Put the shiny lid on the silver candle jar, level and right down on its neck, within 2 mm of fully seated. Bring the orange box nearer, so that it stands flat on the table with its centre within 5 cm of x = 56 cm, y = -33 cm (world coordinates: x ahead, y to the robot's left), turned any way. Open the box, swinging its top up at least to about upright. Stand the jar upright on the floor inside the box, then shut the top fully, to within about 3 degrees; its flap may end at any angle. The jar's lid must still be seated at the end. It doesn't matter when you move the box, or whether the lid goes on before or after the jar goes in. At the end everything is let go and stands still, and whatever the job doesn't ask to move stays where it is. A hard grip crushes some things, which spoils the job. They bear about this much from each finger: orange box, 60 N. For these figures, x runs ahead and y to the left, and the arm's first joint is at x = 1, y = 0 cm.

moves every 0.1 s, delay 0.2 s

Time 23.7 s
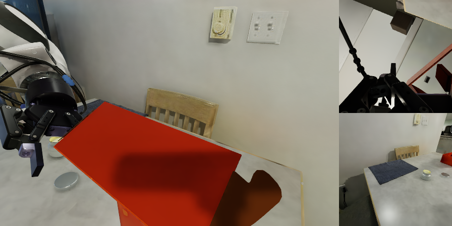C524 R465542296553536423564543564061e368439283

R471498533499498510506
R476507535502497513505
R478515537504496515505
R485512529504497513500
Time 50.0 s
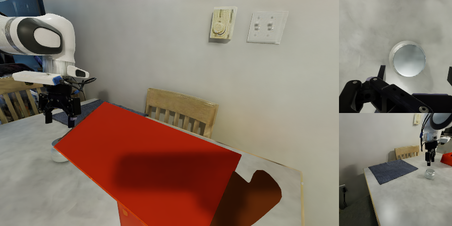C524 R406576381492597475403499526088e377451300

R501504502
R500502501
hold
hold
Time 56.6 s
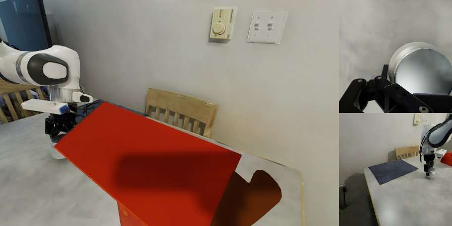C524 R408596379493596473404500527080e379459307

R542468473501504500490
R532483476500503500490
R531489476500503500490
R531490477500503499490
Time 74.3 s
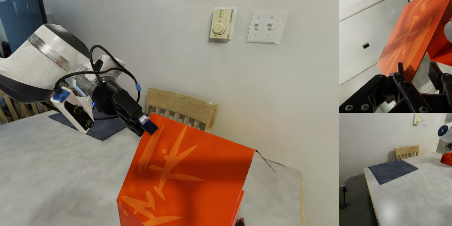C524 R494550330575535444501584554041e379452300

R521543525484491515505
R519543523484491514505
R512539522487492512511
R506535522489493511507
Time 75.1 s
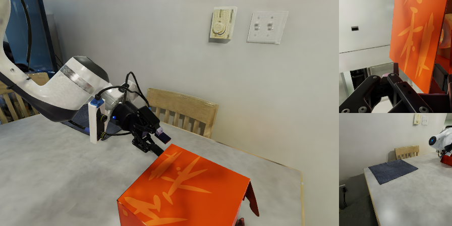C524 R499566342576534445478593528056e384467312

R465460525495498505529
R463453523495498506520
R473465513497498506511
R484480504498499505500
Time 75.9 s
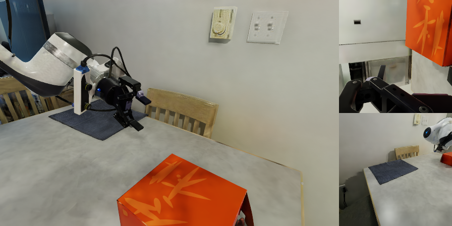C524 R486552354576535445473594522088e378461309

R499504495
R499501498
hold
R499498501
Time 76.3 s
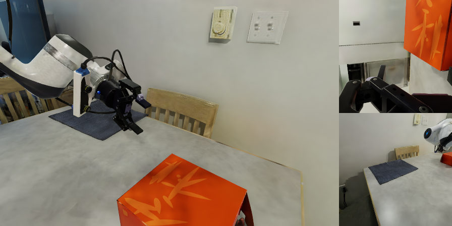C524 R486553352576535445472594521088e378461309

hold
hold
hold
R502500500
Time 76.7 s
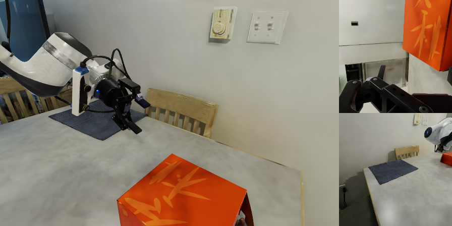C524 R485553352575536445471593522088e379460308

R502500501
R502500501
R502501501
hold
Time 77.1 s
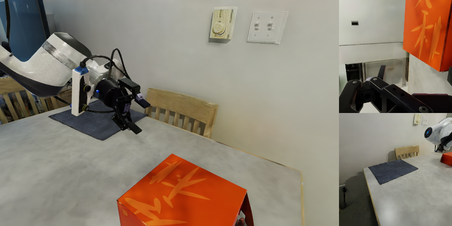C524 R485553352575536445471593521088e379460308

hold
hold
hold
hold
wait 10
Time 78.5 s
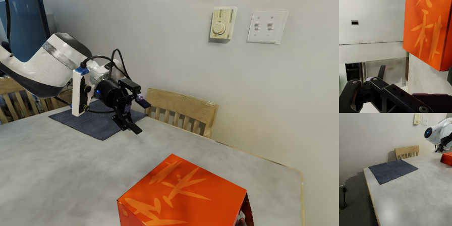C524 R486553352575536445471593521088e379460308

hold
hold
hold
hold
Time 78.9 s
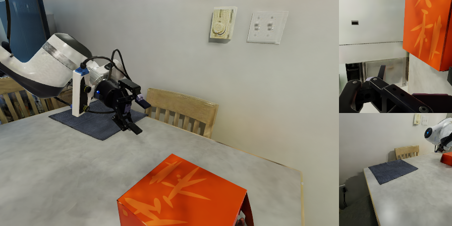C524 R486553352576536445471593521088e379460308

done
